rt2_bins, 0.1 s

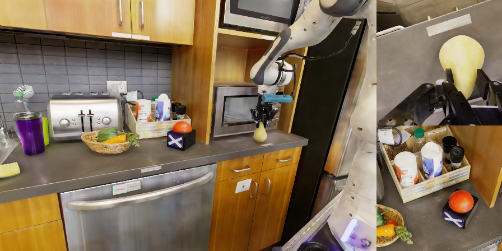R 496 -275 84, 3 -2 -100, 52 86 0, 35. Camera -50 658 367, 74 -60 -29, -62 -79 5

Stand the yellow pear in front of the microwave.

0 128 128 128 128 128 128 254
